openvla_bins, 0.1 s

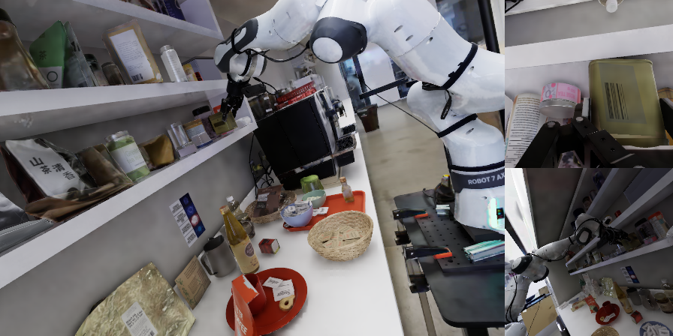R -104 -219 1125, -27 79 55, -49 39 -78, 67. Camera 552, -37 -91 -20

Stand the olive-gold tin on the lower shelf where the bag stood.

128 128 128 128 128 128 75
